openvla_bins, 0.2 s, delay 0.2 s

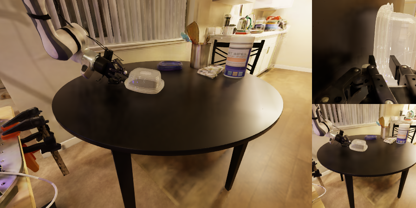R -137 -121 672, 89 46 1, 40 -76 -52, 27. Camera 248, -2 -88 -47

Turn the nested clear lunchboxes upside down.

117 126 130 128 128 128 77
